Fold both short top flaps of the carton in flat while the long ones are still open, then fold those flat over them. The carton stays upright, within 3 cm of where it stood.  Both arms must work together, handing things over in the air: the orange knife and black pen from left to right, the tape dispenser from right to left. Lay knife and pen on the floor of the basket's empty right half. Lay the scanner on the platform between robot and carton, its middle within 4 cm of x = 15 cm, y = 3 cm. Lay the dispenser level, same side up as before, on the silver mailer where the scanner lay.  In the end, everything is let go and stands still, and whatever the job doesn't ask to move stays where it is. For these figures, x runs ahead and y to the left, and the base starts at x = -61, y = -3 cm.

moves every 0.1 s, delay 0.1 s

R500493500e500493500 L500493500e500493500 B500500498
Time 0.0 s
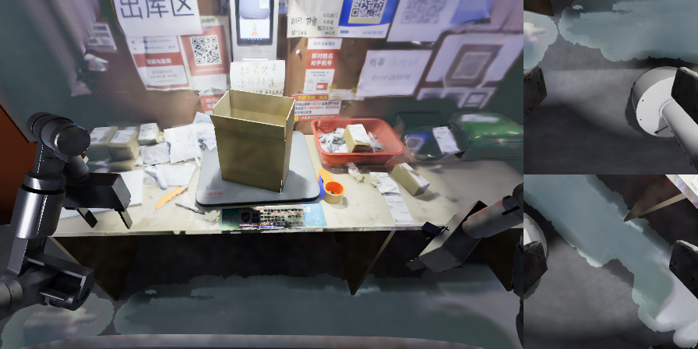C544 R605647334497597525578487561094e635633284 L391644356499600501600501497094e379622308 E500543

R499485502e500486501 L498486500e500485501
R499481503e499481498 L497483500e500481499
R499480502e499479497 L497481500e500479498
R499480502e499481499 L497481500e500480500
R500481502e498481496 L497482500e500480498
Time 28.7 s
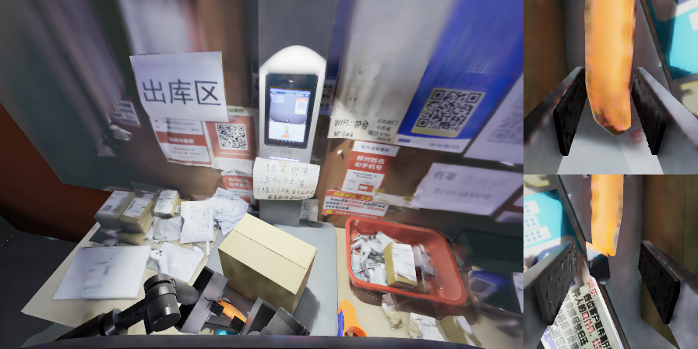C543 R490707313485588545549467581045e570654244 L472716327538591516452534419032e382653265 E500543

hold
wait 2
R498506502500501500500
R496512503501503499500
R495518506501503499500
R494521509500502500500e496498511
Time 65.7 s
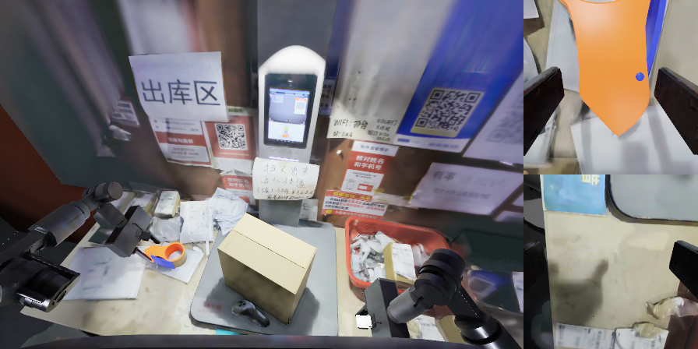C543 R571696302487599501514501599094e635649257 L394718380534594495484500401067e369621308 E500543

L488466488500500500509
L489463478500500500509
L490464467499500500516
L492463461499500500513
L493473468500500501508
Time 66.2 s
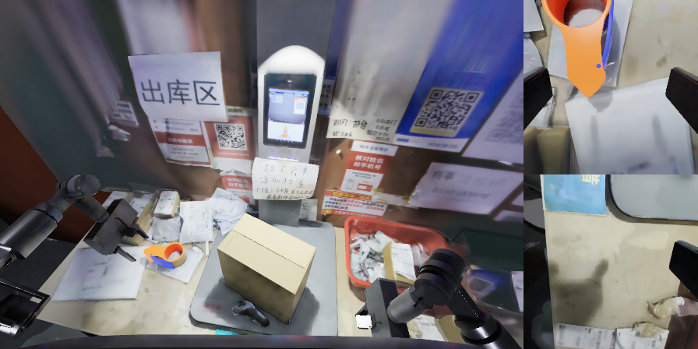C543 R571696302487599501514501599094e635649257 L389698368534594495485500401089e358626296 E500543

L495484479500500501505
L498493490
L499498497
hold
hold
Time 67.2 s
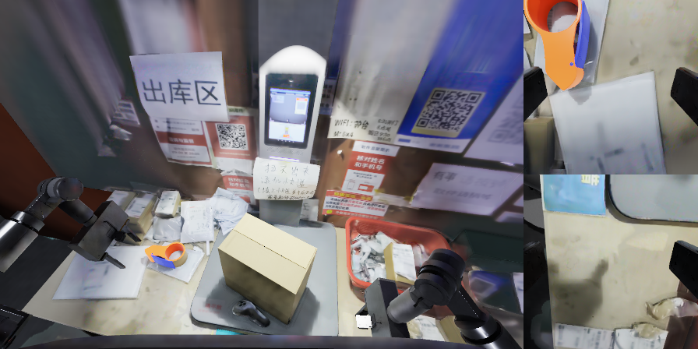C543 R571696302487599501514501599094e635649257 L388694363533594495485500401093e353628290 E500543

hold
hold
hold
hold
hold
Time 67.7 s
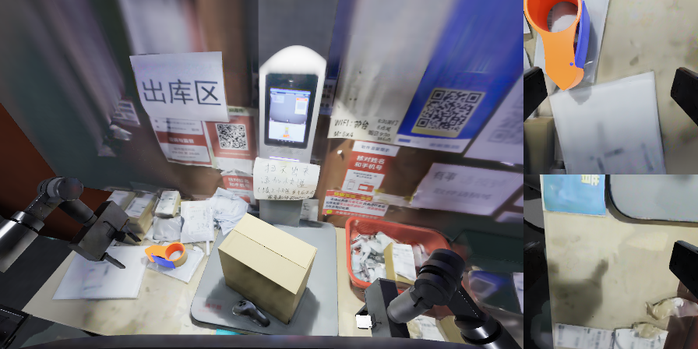C543 R571696302487599501514501599094e635649257 L388694363533594495485500401093e353628290 E500543

done
